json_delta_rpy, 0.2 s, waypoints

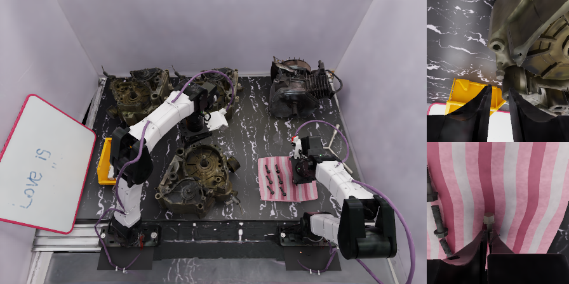R 199 -293 23, 33 5 -94, 11 -99 -1, 4. L 291 114 149, -1 3 -100, -93 -36 -1, 19. Camera -183 18 949, 51 0 -86, 0 -100 0

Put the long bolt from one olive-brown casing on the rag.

{"right": {"position": {"x": -1.4, "y": 0.2, "z": 0.1}, "rotation": {"roll": -0.1, "pitch": 0.4, "yaw": 0.3}, "grip": 0.00}}
